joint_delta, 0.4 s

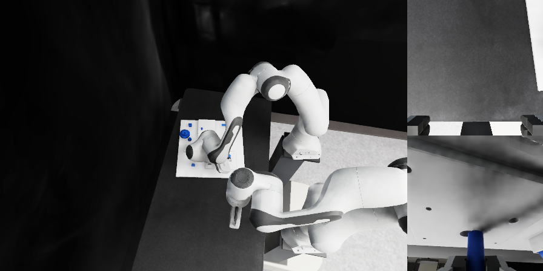R joints -4 43 30 -112 -19 97 60, 379 -83 50, -68 -36 -64, 44 -90 3, 15. L joints 0 -37 1 -159 0 119 46, 324 256 301, -4 0 -100, 0 -100 0, 78. Camera 400 562 1298, 10 -52 -85, -98 -18 0

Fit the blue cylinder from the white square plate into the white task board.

R500497502504524488492485
